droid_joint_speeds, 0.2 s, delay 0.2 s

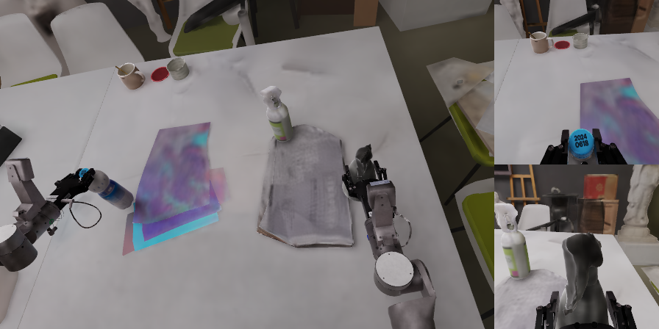R joints -16 34 0 -103 28 -1 -5, 516 -331 148, 99 7 -9, 7 -100 1, 61. L joints -59 88 78 -110 -88 7 15, 538 399 233, 91 -10 -40, -11 -99 1, 29. Camera 127 -216 853, 51 21 -83, 2 -97 -23

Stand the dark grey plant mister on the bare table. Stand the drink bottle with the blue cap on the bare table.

[-0.51, 0.03, 0.29, -0.22, 0.08, -0.14, 0.04, 0.71, 0.09, 0.47, 0.13, -0.09, 0.05, -0.23, -0.42, 1.00]
